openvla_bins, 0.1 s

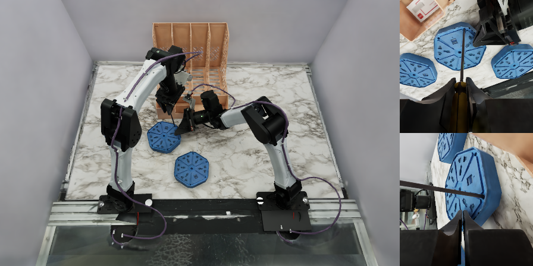R -97 -7 1054, -96 21 20, 21 -1 98, 0. L -124 -92 957, 6 45 89, 86 42 -27, 17. Camera 967, 3 -48 -88

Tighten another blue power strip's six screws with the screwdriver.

128 128 128 128 128 127 0 130 128 128 129 148 167 1
